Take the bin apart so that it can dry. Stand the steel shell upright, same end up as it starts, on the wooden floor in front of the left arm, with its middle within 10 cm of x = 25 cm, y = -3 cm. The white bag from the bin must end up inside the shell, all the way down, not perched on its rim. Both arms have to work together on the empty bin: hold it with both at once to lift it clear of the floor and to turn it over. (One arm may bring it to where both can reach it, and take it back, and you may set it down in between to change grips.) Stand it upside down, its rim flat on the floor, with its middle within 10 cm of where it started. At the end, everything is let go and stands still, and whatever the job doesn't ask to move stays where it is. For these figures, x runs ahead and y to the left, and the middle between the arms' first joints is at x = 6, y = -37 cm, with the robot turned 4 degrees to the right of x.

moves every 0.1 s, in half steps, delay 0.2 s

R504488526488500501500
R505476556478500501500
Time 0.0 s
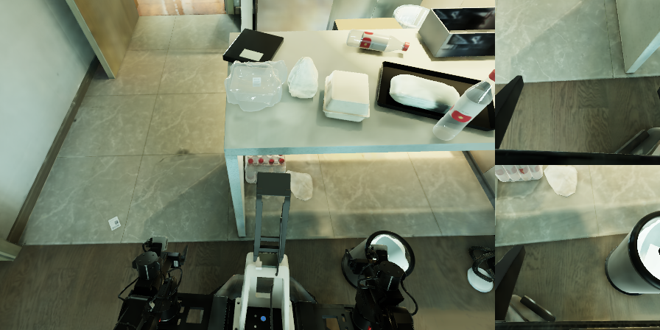C557 R597734312505555584600501493101 L430733317506556583600501493101

R503474556480500501500
R506484560480502501500
R510490568476502499500
R510492566478502499500
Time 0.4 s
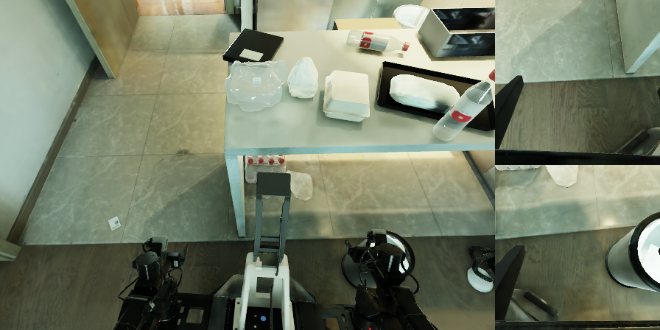C557 R597731320504565576600502494101 L430733317506556583600501493101

R514504565480500499463
R520518567478500497463
R532522560480506495477
R531530550482500497494
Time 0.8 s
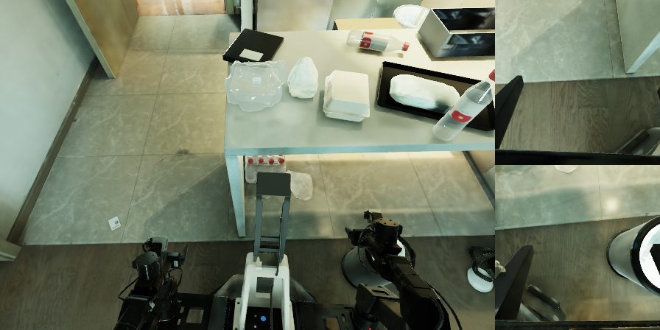C557 R599732332503576565600502494079 L430733317506556583600501493101

R545538543482500495500
R552542539482502493500
R556542531484500495500
R560542525486500497500
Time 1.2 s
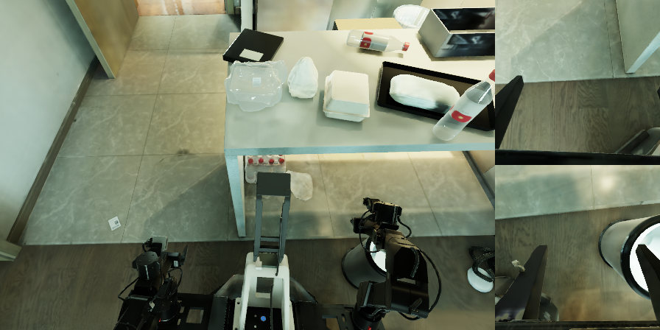C557 R604737340504583555600500494065 L430733317506556583600501493101

R567546518486502495500
R545528513492502496500
R546526505494502498500
R558528503494498498500
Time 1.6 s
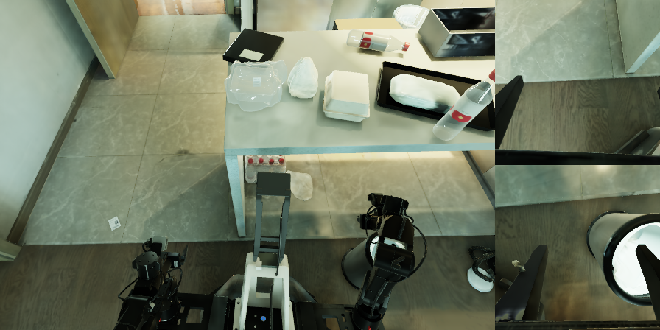C557 R615747344505589545600497494065 L430733317506556583600501493101

R574540498490500499500
R552526499494502498500
R552522495496502500500
R560524491498496500500
